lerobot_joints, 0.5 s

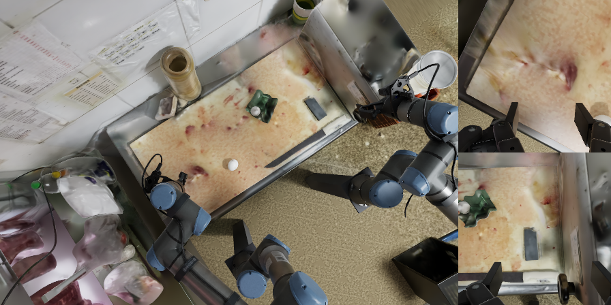R joints -73 -55 -113 -76 83 15, 377 -387 420, 45 1 -89, -1 -100 -1, 88. L joints -71 -87 -104 -79 90 -13, 480 355 270, 1 1 -100, 51 -86 0, 59. Camera 448 141 1447, 4 -2 -100, -55 -84 0
{"right_j1.pos": -72.8, "right_j2.pos": -54.9, "right_j3.pos": -112.7, "right_j4.pos": -76.3, "right_j5.pos": 82.8, "right_j6.pos": 15.3, "right_grip.pos": 100, "left_j1.pos": -71.2, "left_j2.pos": -86.9, "left_j3.pos": -103.8, "left_j4.pos": -78.9, "left_j5.pos": 90.4, "left_j6.pos": -12.8, "left_grip.pos": 67}

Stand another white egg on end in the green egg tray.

{"right_j1.pos": -71.6, "right_j2.pos": -55.1, "right_j3.pos": -112.7, "right_j4.pos": -76.9, "right_j5.pos": 82.2, "right_j6.pos": 16.8, "right_grip.pos": 77, "left_j1.pos": -70.4, "left_j2.pos": -86.9, "left_j3.pos": -103.5, "left_j4.pos": -79.4, "left_j5.pos": 90.2, "left_j6.pos": -11.7, "left_grip.pos": 66}
